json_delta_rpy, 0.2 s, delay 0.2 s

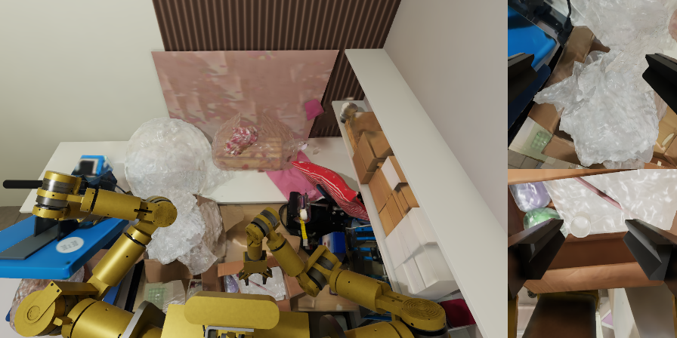R 240 -32 151, -9 -3 -100, 14 -99 2, 57. L 398 477 414, 54 3 -84, 53 -79 31, 91. Camera -102 -38 1292, 63 4 -77, 6 -100 1

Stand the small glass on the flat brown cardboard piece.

{"right": {"position": {"x": -3.4, "y": 4.6, "z": -26.0}, "rotation": {"roll": 0.6, "pitch": -1.9, "yaw": 2.7}, "grip": 0.63}}
